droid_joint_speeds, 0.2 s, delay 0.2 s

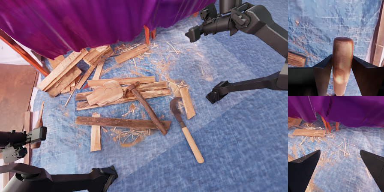R joints 1 69 73 -44 1 -1, 350 -385 270, 76 -1 -65, 1 -100 2, 86. L joints 30 120 107 -79 0 -133, 343 582 100, -3 -1 -100, 29 96 -2, 29. Camera 56 134 666, 30 -20 -93, -56 -83 0

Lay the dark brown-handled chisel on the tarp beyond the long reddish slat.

[0.00, 0.00, 0.00, 0.00, 0.00, 0.00, 0.00, -0.21, 0.02, 0.02, 0.14, -0.06, 0.04, 1.00]
